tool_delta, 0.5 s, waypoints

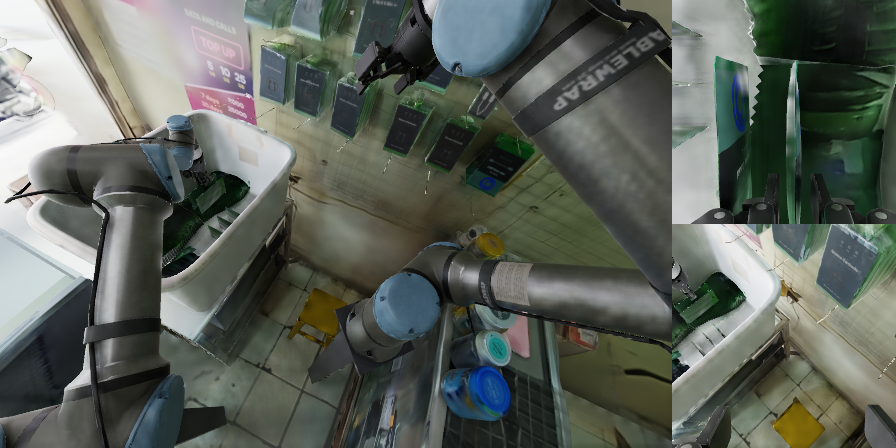R 129 227 515, -20 88 43, 92 2 40, 88. L -435 880 778, 0 100 -1, -92 1 40, 24. Camera 663, 15 80 59, 98 -19 0

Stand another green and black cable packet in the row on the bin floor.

R500500500500500500500 L500500502500500500491
